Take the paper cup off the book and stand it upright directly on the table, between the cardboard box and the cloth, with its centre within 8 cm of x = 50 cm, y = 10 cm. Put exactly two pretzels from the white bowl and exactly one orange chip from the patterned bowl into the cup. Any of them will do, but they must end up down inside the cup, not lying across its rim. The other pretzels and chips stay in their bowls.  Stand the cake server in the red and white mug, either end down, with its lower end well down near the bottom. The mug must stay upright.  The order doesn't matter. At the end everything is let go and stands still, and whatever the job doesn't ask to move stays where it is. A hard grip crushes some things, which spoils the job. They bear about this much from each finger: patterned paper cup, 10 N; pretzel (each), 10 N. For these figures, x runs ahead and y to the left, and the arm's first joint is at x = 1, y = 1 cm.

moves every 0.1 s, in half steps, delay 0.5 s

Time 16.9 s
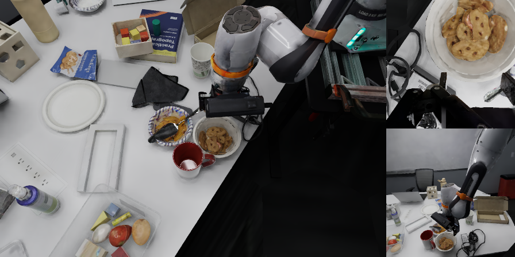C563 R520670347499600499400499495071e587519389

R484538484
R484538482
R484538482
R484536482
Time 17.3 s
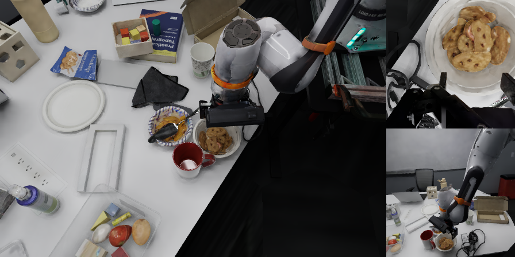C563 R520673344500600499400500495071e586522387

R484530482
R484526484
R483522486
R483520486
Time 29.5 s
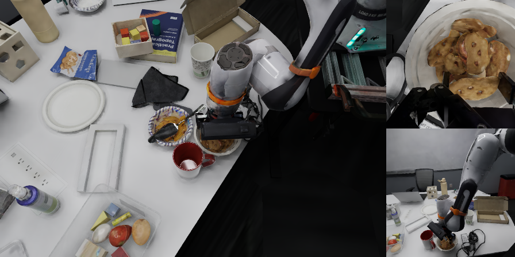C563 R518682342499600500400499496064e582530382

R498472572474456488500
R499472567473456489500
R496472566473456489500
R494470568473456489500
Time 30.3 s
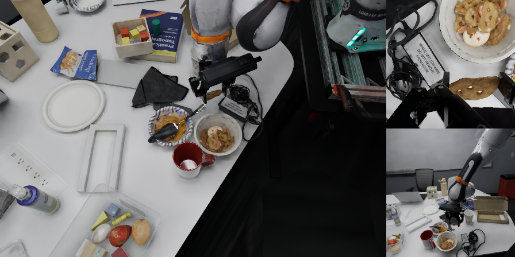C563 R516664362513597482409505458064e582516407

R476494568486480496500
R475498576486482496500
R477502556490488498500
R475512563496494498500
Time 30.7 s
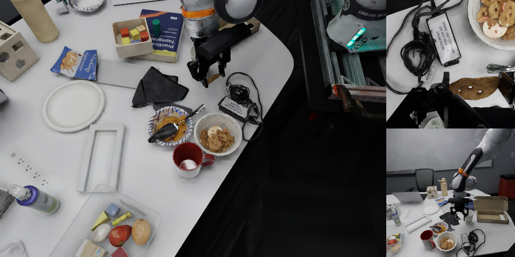C563 R516660377525593474422503438064e581515418

R473518564
R475522566
R475522566
R476522552
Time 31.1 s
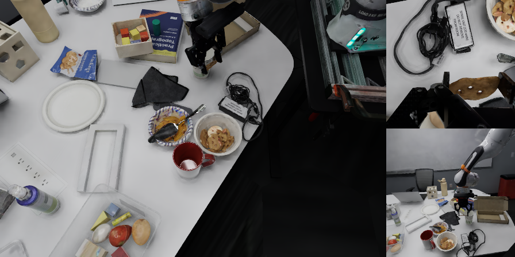C563 R515657388529591471429500430064e580515423

R478520545
R478520539
R479518537
R479518534
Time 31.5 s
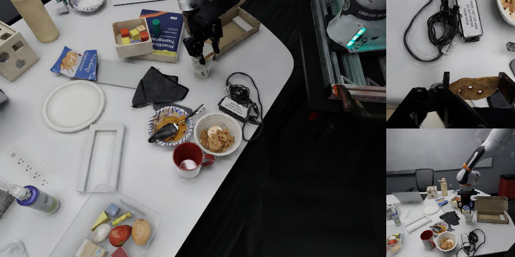C563 R514658397530591470429500430064e580515426

R480518532
R481518530
R482518531
R481518530
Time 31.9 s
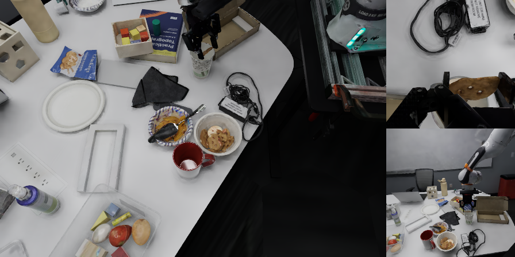C563 R513658401530590470429500430064e579516428

R481518524
R483518520
R483516514
R485516513
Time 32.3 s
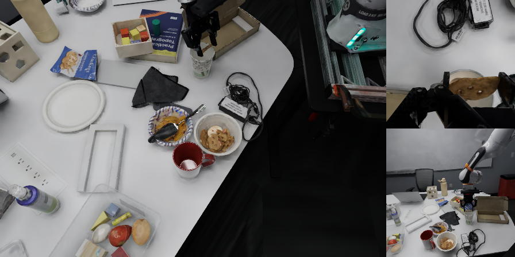C563 R512659405530590469429500430064e579516429

R485516513
R485516513
R485514510
R488512508
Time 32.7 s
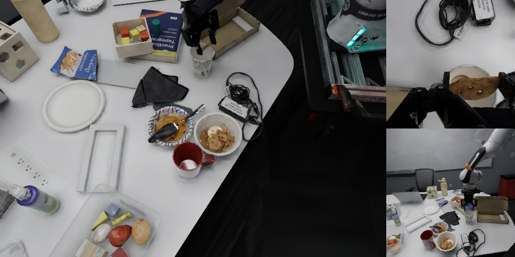C563 R512659406530590469429500430064e579516430

R494506502
hold
R500496497
R502494496
R502496496
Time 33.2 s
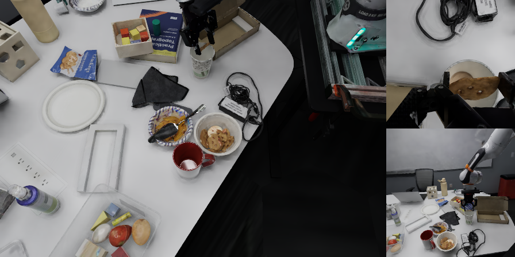C563 R511660408530591470430500429064e577518430

R503496497
R503496497
R503496500
R503496500
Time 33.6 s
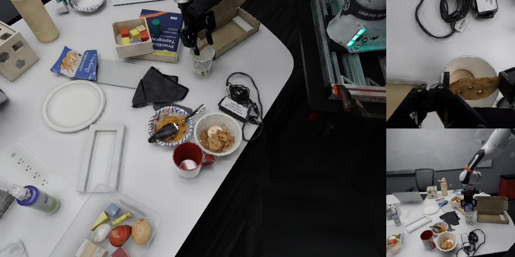C563 R510661408530591470430500429064e576519431

R503496503
R503496503
R503496500
R503496500
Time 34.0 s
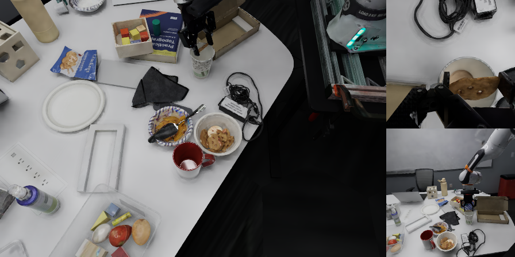C563 R510661408530591470429501429064e576519431

R503498500
R504498499
R506500500
R506500500
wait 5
R500516503
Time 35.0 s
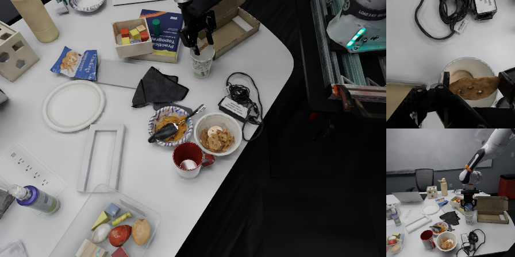C563 R510661408530591471429501429064e577518431

R501532504
R500530503
R495528504
R491524502
R488520502
R488520502498500504506
R488518502498500504506
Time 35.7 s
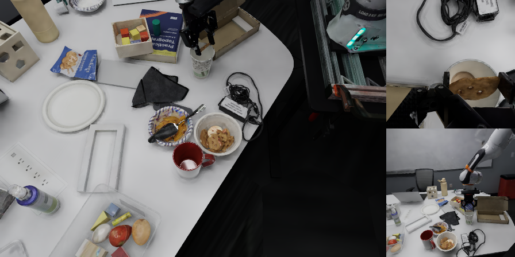C563 R512662408531590471429501429064e577518431

R490518501498498501505
R493512501
R492506499
R492502499
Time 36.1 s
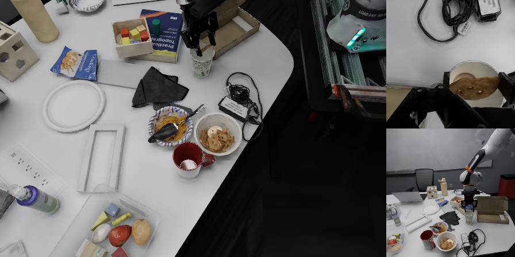C563 R512662408531590471429501429064e576519431

R492498499
R496498501
hold
hold
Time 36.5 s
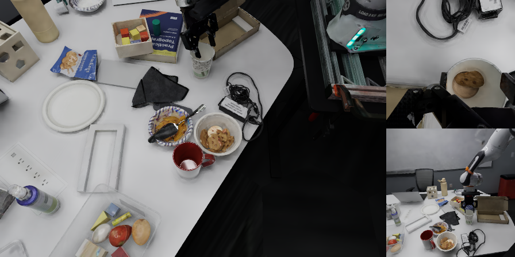C563 R512665408531590470429501429070e575520431

R505470496500498500486
R505442490500496503486
R511442470501482507490
R519448448500468513500
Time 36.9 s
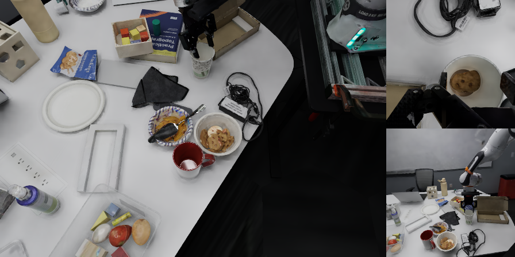C563 R510665408530591470430500429070e575520431

R529468429502458514500
R536486422504452517500
R535496423504452520500
R533500428504452523500
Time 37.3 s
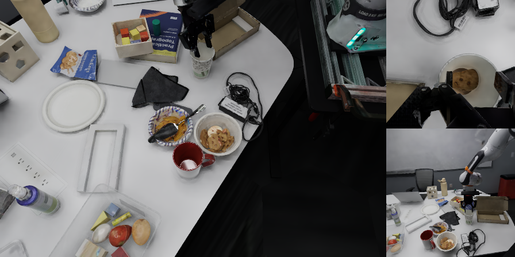C563 R509662407529591470431498427056e576519430

R531500432504452523500
R529498436504450523500
R528496434504450523500
R525496434504452523500
